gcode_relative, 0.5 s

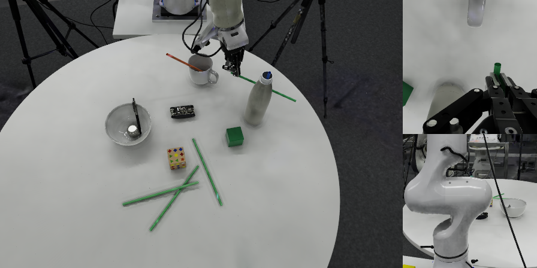R 469 222 99, 13 22 -97, -86 51 0, 7. Camera 1081 95 828, -45 0 -89, 1 100 -1

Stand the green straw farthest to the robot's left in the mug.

G91 G1 X-0.7 Y-22.9 Z32.6 A-7.1 B1.6 C5.3 S6.8
